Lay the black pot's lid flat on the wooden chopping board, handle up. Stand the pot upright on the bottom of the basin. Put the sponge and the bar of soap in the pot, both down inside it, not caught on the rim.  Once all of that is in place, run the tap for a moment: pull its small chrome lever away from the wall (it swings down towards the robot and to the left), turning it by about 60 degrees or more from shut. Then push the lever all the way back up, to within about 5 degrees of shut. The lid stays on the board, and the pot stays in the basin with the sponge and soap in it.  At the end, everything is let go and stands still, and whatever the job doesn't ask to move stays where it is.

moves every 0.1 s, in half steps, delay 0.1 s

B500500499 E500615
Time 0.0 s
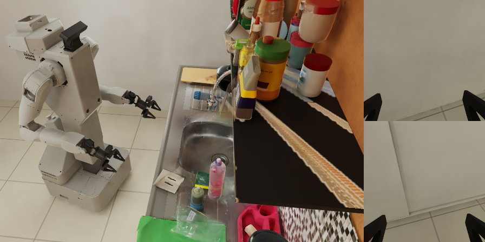C541 R410834539586538465463499407089e266821605 L458834656586538467463503407089e308820710 E500534

L499504498 E500615
E500571
E500514
hold
R500486500e500486500 L500486500e500486500
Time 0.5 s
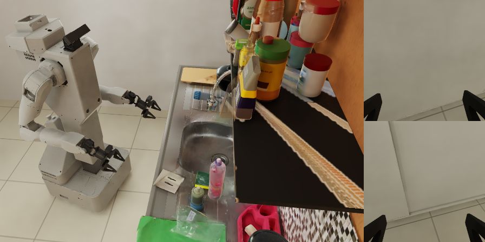C541 R410834539586538465463499407089e266821605 L458834656586538467463503407089e308820710 E500552

R500472500e500472500 L500472500e500472500
R500460500e500460500 L499460498e500460500
R500456500e500456500 L500456500e500456500
R500456500e500456500 L500456500e500456500
R500456500e500456500 L500456500e500456500
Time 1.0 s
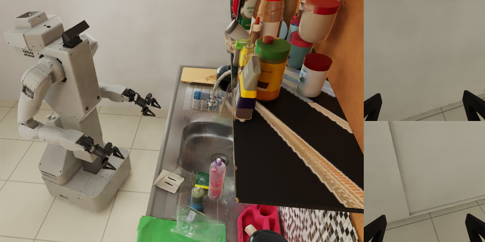C541 R410828539586538465463499407089e266815605 L458828656586538467463503407089e308815710 E500552

R500456500e500456500 L500456500e500456500
R500456500e500456500 L500456500e500456500
R500456500e500456500 L500456500e500456500
R500456500e500456500 L500456500e500456500
R500456500e500456500 L500458500e500456500
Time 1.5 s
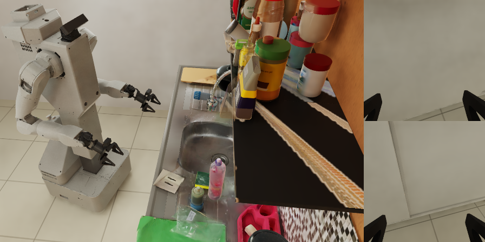C541 R410819539586538465463499407089e266806605 L458819656586538467463503407089e308806710 E500552

R500456500e500456500 L500458500e500456500
R500456500e500456500 L500456500e500456500
R500456500e500456500 L500456500e500456500
R500456500e500456500 L500456500e500456500
R500456500e500456500 L500456500e500456500
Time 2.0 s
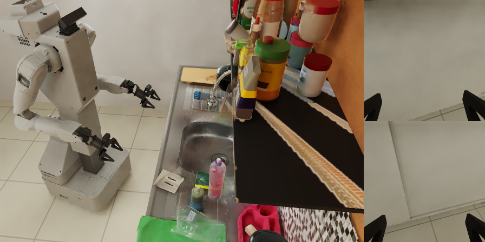C541 R410811539586538465463499407089e266798605 L458811656586538467463503407089e308797710 E500552

R500456500e500456500 L500456500e500456500
R500456500e500456500 L500456500e500456500
R500456500e500456500 L500456500e500456500
R500456500e500456500 L500454500e500456500
R500456500e500456500 L500456500e500456500
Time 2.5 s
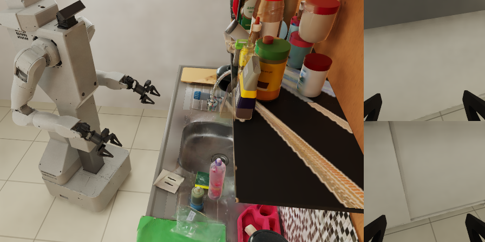C541 R410801539586538465463499407089e266788605 L458801656586538467463503407089e308787710 E500552

R500456500e500456500 L500456500e500456500
R500456500e500456500 L500456500e500456500
R500456500e500456500 L500456500e500456500
R500456500e500456500 L500456500e500456500
R500456500e500456500 L500456500e500456500
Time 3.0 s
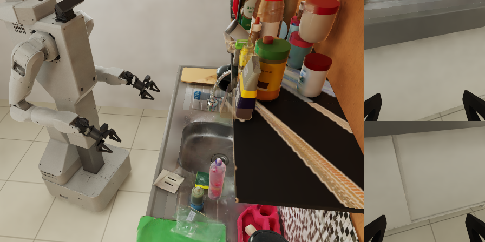C541 R410793539586538465463499407089e266780605 L458793656586538467463503407089e308780710 E500552

R500456500e500456500 L500456500e500456500
R500456500e500456500 L500456500e500456500
R500456500e500456500 L500456500e500456500
R500456500e500456500 L500456500e500456500
R500456500e500456500 L500456500e500456500
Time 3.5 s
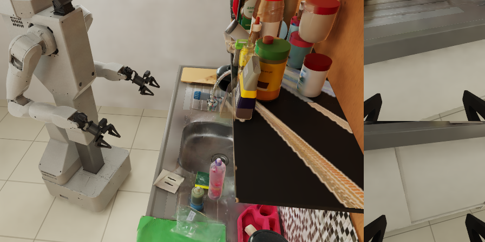C541 R410784539586538465463499407089e266771605 L458784656586538467463503407089e308770710 E500552

R500456500e500456500 L500456500e500456500
R500456500e500456500 L500456500e500456500
R500456500e500456500 L500456500e500456500
R500456500e500456500 L500456500e500456500
R500456500e500456500 L500456500e500456500
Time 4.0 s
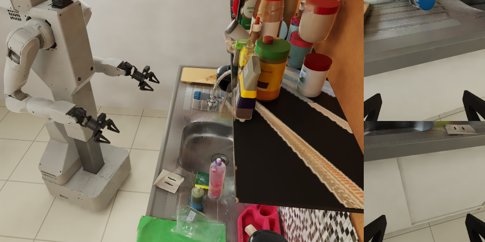C541 R410775539586538465463499407089e266762605 L458775656586538467463503407089e308761710 E500552

R500456500e500456500 L500456500e500456500
R500456500e500456500 L500456500e500456500
R500456500e500454500 L500456500e500456500
R500456500e500454500 L500456500e500456500
R500454500e500456500 L500456500e500456500
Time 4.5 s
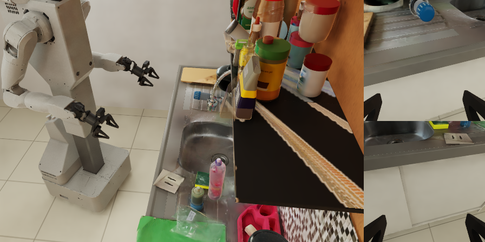C541 R410766539586538465463499407089e266753605 L458766656586538467463503407089e308753710 E500552

R500456500e500456500 L500454500e500456500
R500456500e500456500 L500454500e500456500
R500456500e500456500 L500456500e500456500
R500456500e500456500 L500456500e500456500
R500456500e500456500 L500456500e500456500
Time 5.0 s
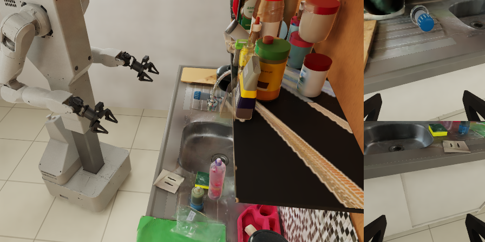C541 R410757539586538465463499407089e266744605 L458757656586538467463503407089e308744710 E500552

R500456500e500456500 L500456500e500456500
R500454500e500456500 L500456500e500456500
R500462500e500462500 L500462500e500462500
R500476500e500476500 L500476500e500476500
R500488500e500488500 L500488500e500488500
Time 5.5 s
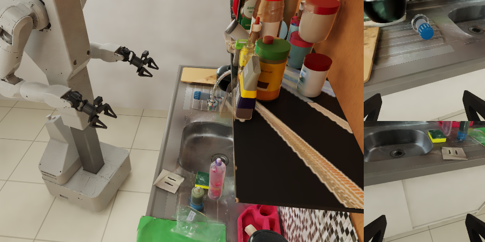C541 R410750539586538465463499407089e266737605 L458750656586538467463503407089e308737710 E500552

R500496500e500494500 L500496500e500494500
Re500496500 Le500496500
Re500498500 Le500498500
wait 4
B504497502
B508494504
B512491505
B515489505
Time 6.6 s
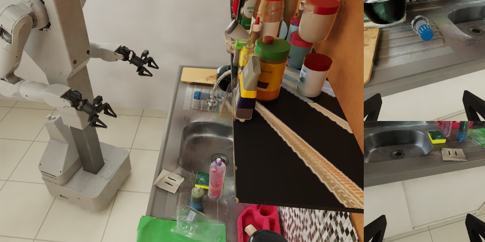C541 R411749538586538465463499407089e267736603 L458749656586538467463503407089e309736708 E500552

B516488506
B516488506
B516488507
B516488507
B516488506
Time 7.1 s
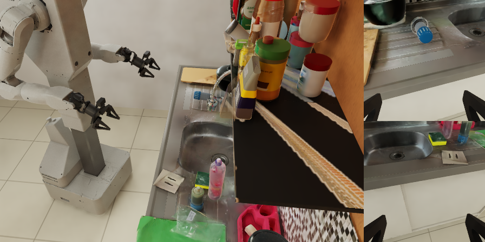C541 R415749534586538467464499407089e270736598 L461749653587538468465503407089e311736703 E500552

B516487506
B516487506
B516487506
B516487506
B516488506
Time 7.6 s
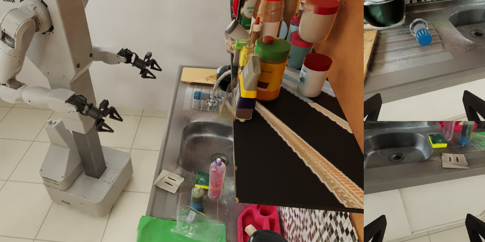C541 R420749530587538468466499406089e274736591 L464749649587538470466503406089e313736697 E500552

B516488506
B516488506
B517488507
B517488507
B517487507
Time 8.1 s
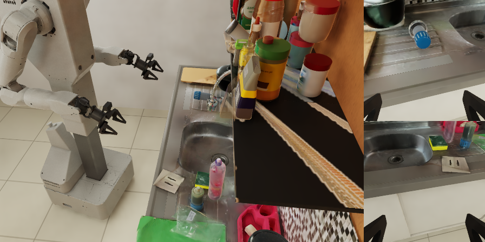C541 R426749526587538470468499405089e278736584 L467749646588538472468503405089e315736691 E500552

B516487506
B516487506
B516488506
B516488506
B516488506
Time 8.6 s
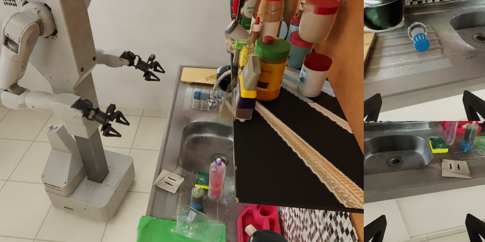C541 R430749522588538471469499405089e282736578 L470749643588538473470503405089e317736685 E500552

B516488506
B516487506
B516487506
B516487506
B516487507
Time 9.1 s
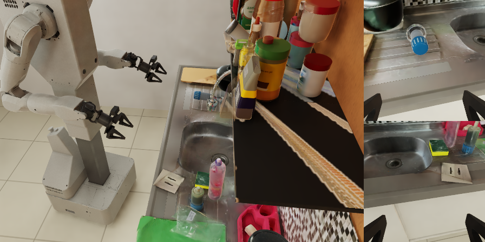C541 R435749519588538473471499404089e286736572 L473749640589538474471503404089e319736680 E500552

B516488507
B516488507
B516488506
B516488506
B516487506
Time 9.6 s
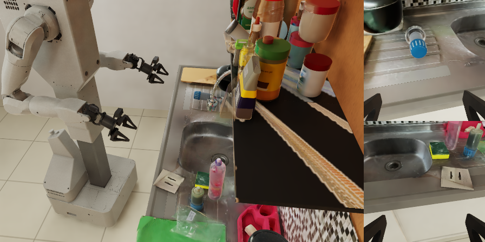C541 R440749515589538474473499404089e290736566 L475749637589538476473503404089e321736675 E500552

B517487506
B517487506
B517487506
B516488506
B516488506
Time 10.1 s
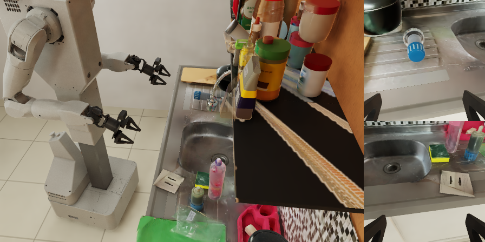C541 R445749511589538476474499403089e294736560 L479749634590538477474503403089e324736669 E500552

B516488506
B516488506
B516487507
B516487507
B516487507
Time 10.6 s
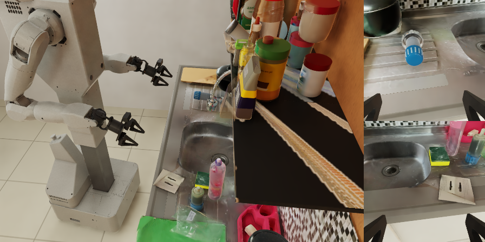C541 R451749508590538477476499403089e299736553 L482749631590538479476503403089e327736663 E500552

B516487506
B516487506
B516488506
B516488506
B516488506
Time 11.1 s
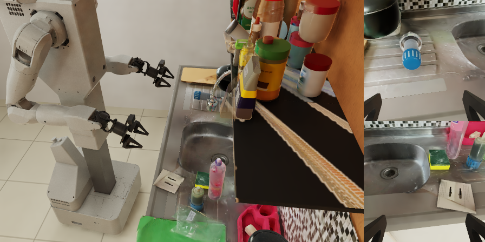C541 R456749504590538479477499403089e303736548 L485749628590538481478503403089e329736658 E500552

B516487506
B516487506
B516487506
B516487507
B516488507
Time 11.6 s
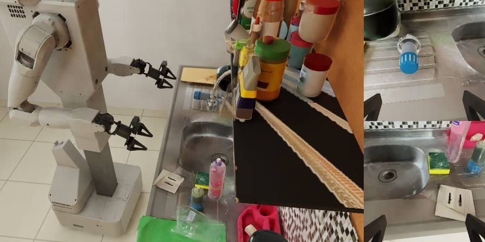C541 R462749501590538480479499402089e308736541 L489749625591538482479503402089e332736652 E500552

B516488506
B516488506
B516487506
B516487506
B516487506
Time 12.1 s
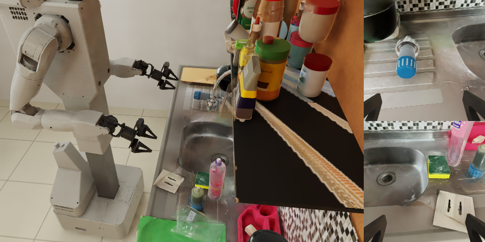C541 R467749498591538482481499402089e313736535 L492749622591538484481503402089e335736647 E500552

B516487507
B516488507
B516488506
B516488506
B516487506
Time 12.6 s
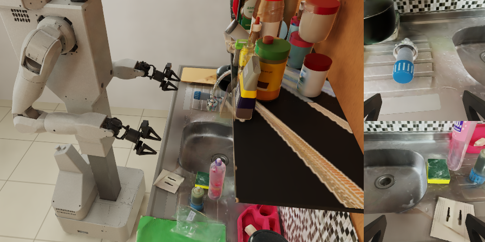C541 R472749495591538483483499402089e318736530 L495749619591538485483503402089e338736641 E500552

B516487506
B516487506
B516487507
B516487506
B516487506
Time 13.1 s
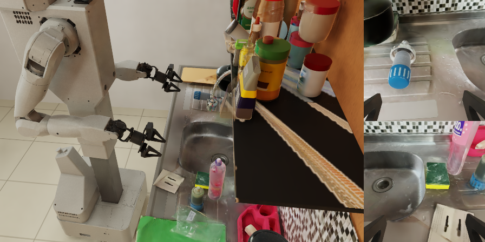C541 R477749492591538485484499401089e322736525 L498749617591538487484503401089e341736636 E500552

B516487506
B516488506
B516488506
B516488507
B516487507
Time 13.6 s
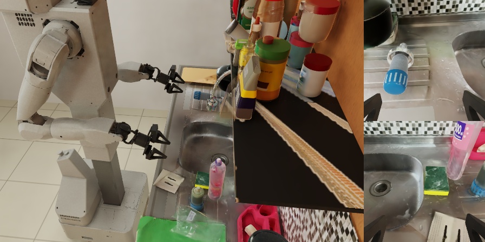C541 R483749489591538486486499401089e327736519 L502749614592538488486503401089e344736631 E500552

B516487506
B516487506
B516487506
B516487506
B516487506
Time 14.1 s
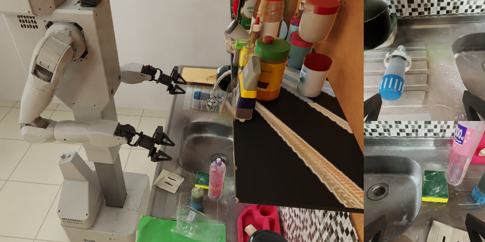C541 R489749486592538488488499401089e333736513 L505749612592538490488503401089e347736625 E500552

B516487507
B516488507
B516488506
B516488506
B516487506
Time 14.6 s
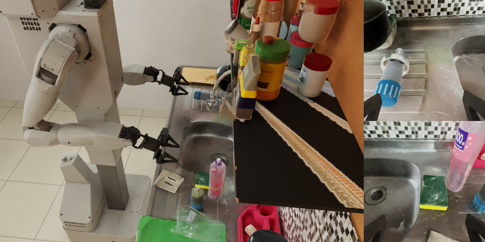C541 R495749483592538490489499401089e338736507 L509749609592538491489503401089e350736620 E500552

B516487506
B516487506
B516487506
B516487506
B516487507
